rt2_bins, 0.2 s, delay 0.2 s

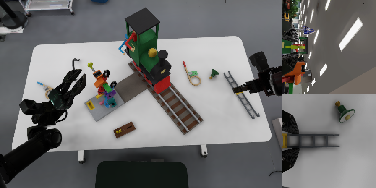R 541 -485 15, 30 12 -95, 35 -94 -1, 31. L 497 218 255, 54 -68 49, -79 -61 2, 24. Camera 161 -12 856, 39 1 -92, 0 -100 -1

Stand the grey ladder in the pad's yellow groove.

0 119 146 136 144 135 120 255 128 128 128 128 128 128 131
